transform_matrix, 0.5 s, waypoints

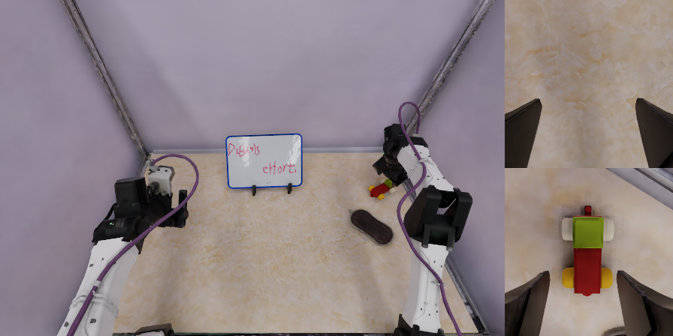R 531 -445 88, 27 -50 -82, -87 -49 1, 61. L 328 318 193, 75 -12 -65, -16 -99 0, 87. Camera -46 72 813, 66 1 -75, 0 -100 -1
right matrix: 0.403 -0.874 0.272 0.531 -0.716 -0.486 -0.500 -0.445 0.570 0.007 -0.822 0.088; gripper: 0.061
left matrix: 0.645 -0.164 0.746 0.328 -0.108 -0.986 -0.123 0.318 0.756 -0.001 -0.654 0.193; gripper: 0.087

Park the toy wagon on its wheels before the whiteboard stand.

right matrix: 0.394 -0.880 0.265 0.530 -0.721 -0.475 -0.504 -0.448 0.569 0.007 -0.822 0.030; gripper: 0.062
left matrix: 0.647 -0.164 0.745 0.328 -0.108 -0.986 -0.123 0.318 0.755 0.000 -0.655 0.193; gripper: 0.088
